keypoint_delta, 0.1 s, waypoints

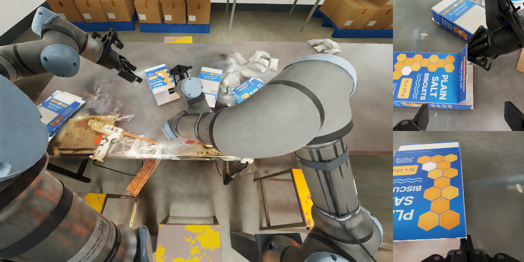R -98 600 635, -29 67 68, 92 0 39, 3. L -254 450 557, 54 79 28, 47 0 -88, 87. Camera 655, 1 86 51, 100 -1 0

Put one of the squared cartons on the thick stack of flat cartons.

R500437501502500501494500498 L500500500498500504502499496
